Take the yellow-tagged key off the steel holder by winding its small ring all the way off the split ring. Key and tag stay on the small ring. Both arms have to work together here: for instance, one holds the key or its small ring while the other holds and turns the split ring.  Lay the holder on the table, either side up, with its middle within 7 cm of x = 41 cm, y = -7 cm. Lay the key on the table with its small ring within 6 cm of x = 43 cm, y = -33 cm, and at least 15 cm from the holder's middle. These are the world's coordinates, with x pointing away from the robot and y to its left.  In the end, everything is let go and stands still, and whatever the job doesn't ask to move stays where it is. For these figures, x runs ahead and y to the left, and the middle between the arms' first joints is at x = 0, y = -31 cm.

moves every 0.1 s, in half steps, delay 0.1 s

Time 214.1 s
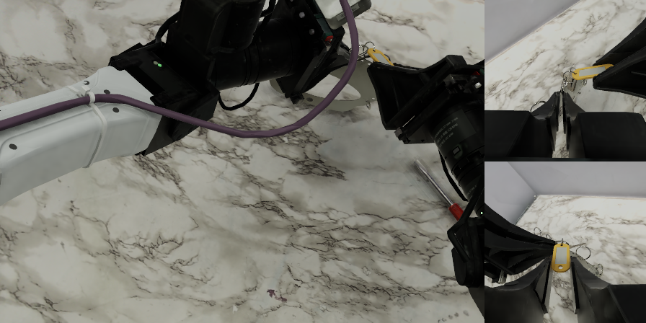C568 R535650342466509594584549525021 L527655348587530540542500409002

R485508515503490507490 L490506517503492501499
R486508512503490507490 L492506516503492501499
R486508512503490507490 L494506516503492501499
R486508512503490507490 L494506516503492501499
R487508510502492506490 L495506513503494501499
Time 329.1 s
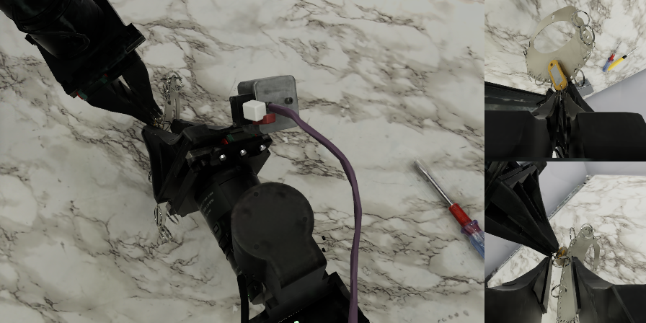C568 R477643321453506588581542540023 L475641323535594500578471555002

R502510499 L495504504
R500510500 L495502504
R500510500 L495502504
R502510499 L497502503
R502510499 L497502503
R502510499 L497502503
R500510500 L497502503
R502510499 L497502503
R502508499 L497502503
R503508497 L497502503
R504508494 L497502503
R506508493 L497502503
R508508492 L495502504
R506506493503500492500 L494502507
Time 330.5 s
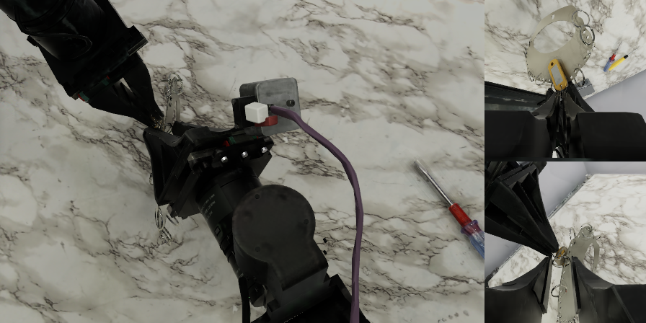C568 R478643320453506588581542540023 L475642322534594500579471554002

R501506493509500485500 L494502507
R502506495513500479500 L495502509
R503506497515500474500 L496502510
R506506500517502473500 L496502510
R504506500518502471500 L496502510
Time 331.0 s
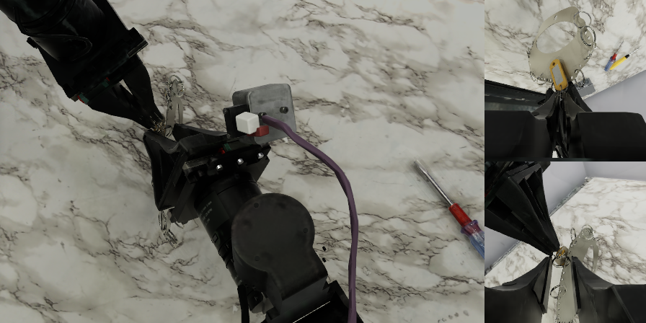C568 R478643319453504588584534543023 L475642322534594499579472554002

R504506498518502471500 L496502510
R504506498520502470500 L496502510
R504506498520502470500 L496502510
R502506499521502472500 L498500510
R502504499521502472500 L498500510
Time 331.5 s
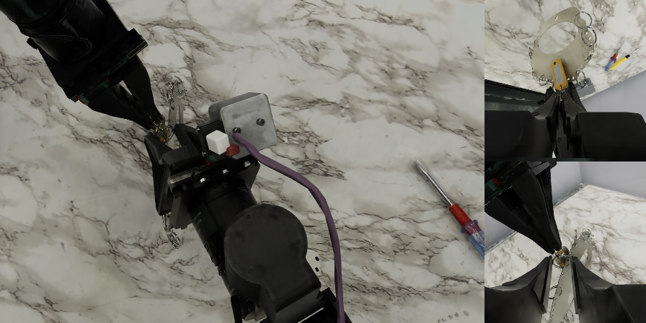C568 R477643319454502589587517546023 L475642322534594499579472555002

R503504501521502472500 L498498510
R501506502521502472500 L498498510
R501506502519502473500 L498498510
R501506502516502480500 L499500509
R502508504512502486500 L500500506
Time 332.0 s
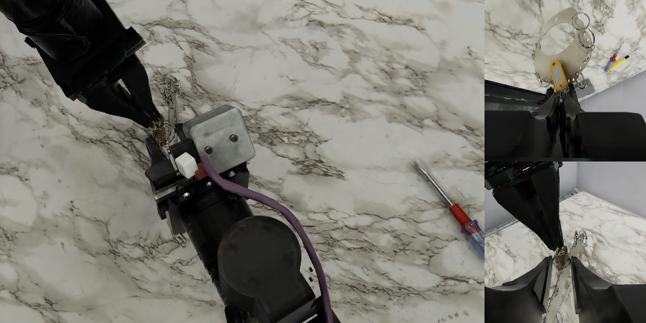C568 R477642318453500588588500547023 L475642323534594500578471555002

R502508506508504492500
R502510506504504494500
R502510506503504497500
R502510506
R500508504 L503498492
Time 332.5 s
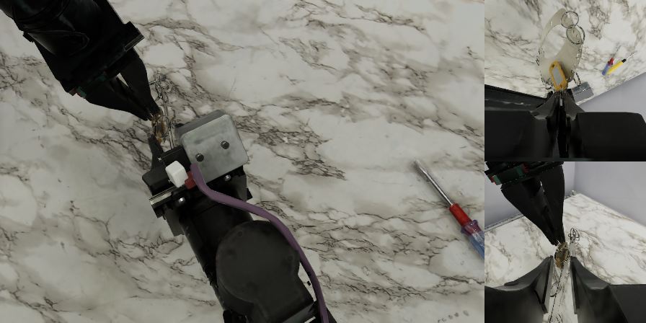C568 R479644318456501590590495544018 L471643329530595509577470556002

R492498506 L520494464487508495499
R489494505505496502500 L526492452484510492499
R488490503505496502500 L525492455484510492499
R490482502506496504500 L519492462484508492499
R490476502507496506500 L510492472487504495499
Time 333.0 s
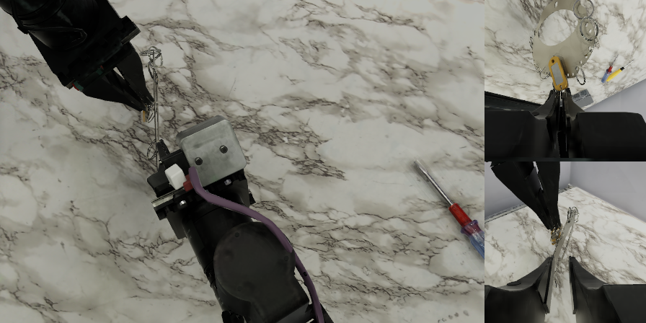C568 R479646319456502590590494544018 L473643326531595505579471555002

R492478501506496504500 L506494484491502495499
R491482499503496503500 L504496494
R492486501 L503496503
R494490500 L502498506
R496494500 L500498506
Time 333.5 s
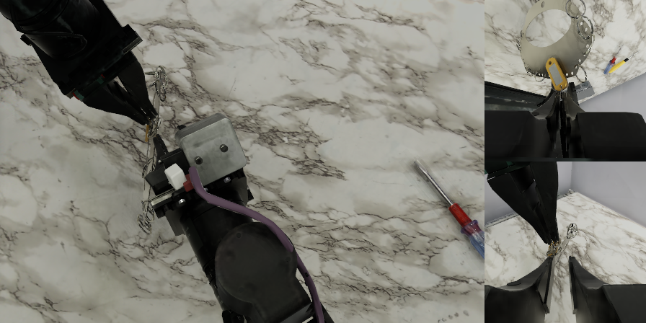C568 R478643319455498589589495545018 L474642323533594501578472555002

L500502506
L500502504
L500502504
L500504504
L500504504
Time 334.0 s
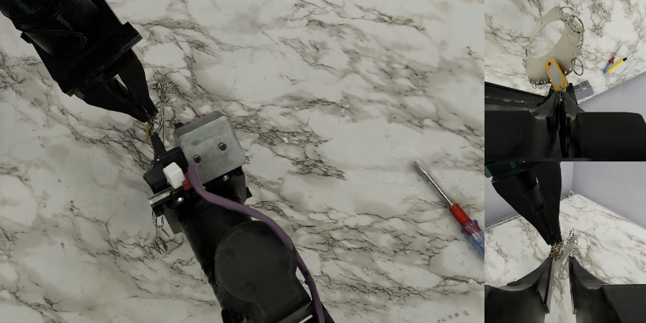C568 R478643319455498589589495545018 L474641323534594501578471555002

L499504503
L499504503
L499504503
L499502503
hold
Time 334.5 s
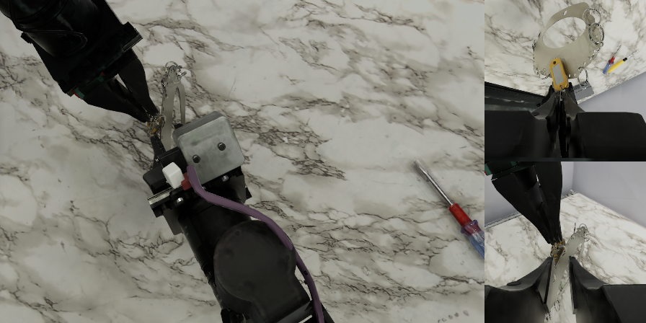C568 R478644319455499589589495545018 L474641323534594501578472555002

hold
hold
hold
hold
hold
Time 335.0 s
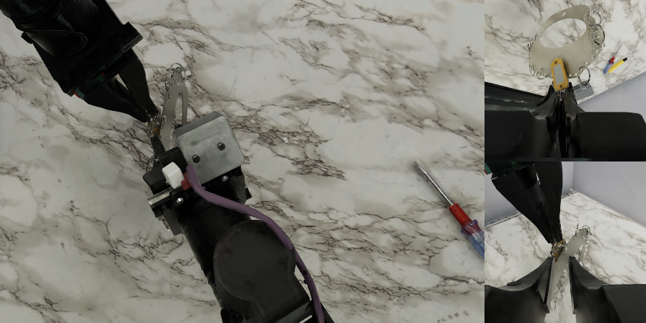C568 R478644319455500589589494545018 L474642324534594501578471555002

hold
hold
hold
hold
hold
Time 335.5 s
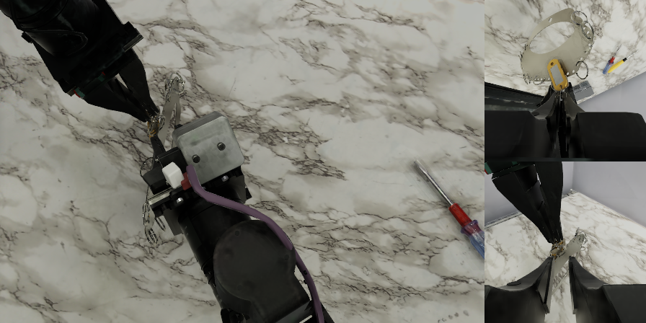C568 R478644319455500589589494545018 L474642324534594501578471555002

hold
hold
hold
hold
hold
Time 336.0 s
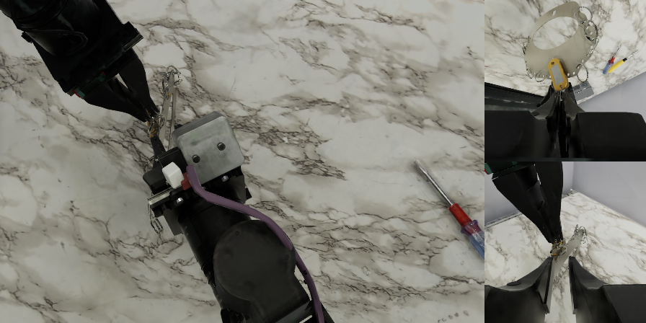C568 R478644319455500589589494545018 L474642324534594501578471555002

hold
hold
hold
hold
hold
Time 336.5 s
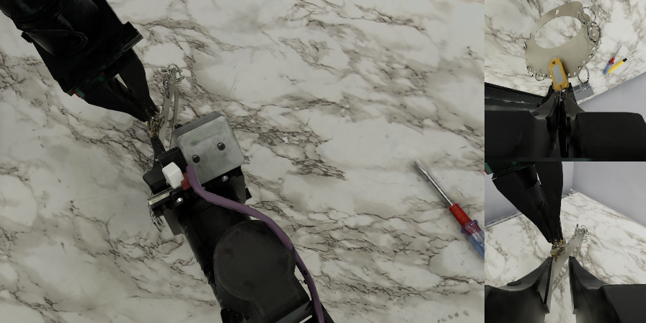C568 R478644319455500589589494545018 L474642324533594501578471555002

hold
hold
hold
hold
hold
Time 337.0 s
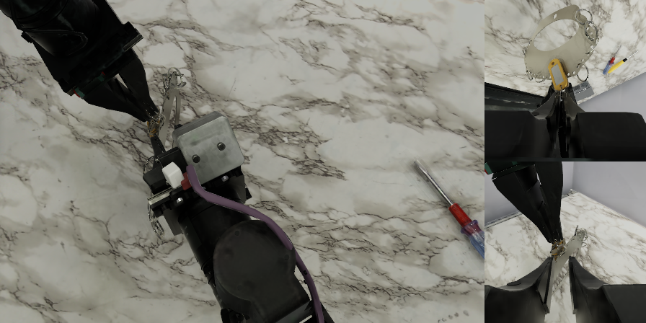C568 R478644319455500589589494545018 L474642324533594501578471555002

hold
hold
hold
hold
hold
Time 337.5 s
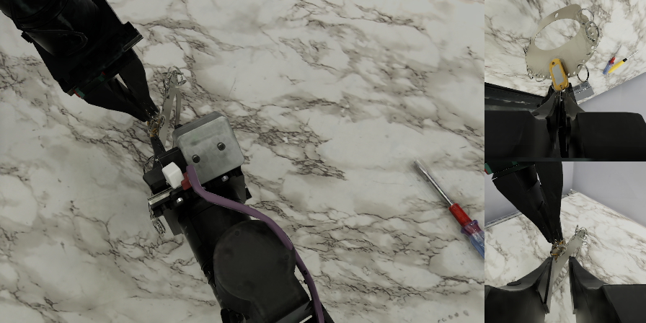C568 R478644319455500589589494545018 L474642324533594501578471555002

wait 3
R503498497501500502514
R504498494501500502510
R503500497501492502514
R501502497499484503506
R500506500497476503505
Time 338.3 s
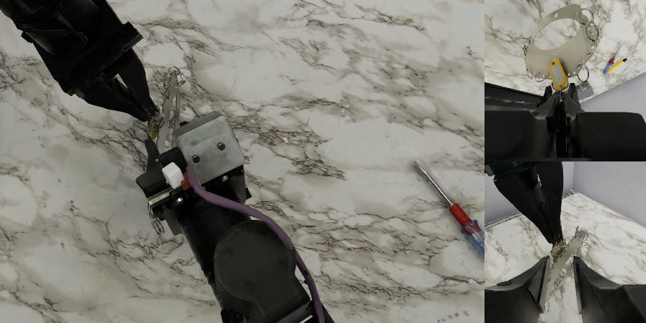C568 R477644318452499588588495548034 L474642324533594501578471555002

R501508502497472503500
R504510505495470504500
R500512504494468502500
R493514503493466503500
R490520502492464501500
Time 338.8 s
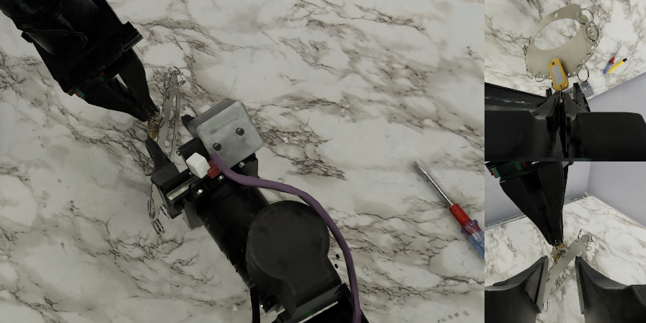C568 R478641319440497580580496560034 L474642324533594501578471555002

R490532502489464500500
R490546502487464499500
R489556505486474497500
R487562505483482496500
R485560506485490495500
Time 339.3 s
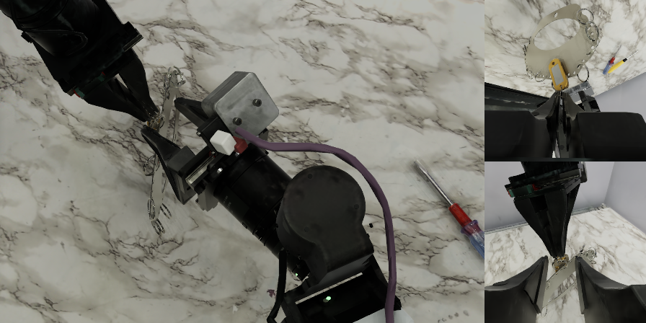C568 R477639321428495569569497572034 L474642324533594501578471555002

R489554509486494497500
R490552513488496496500
R488556514486496497500
R488556512485498495500
R488556512485498495500
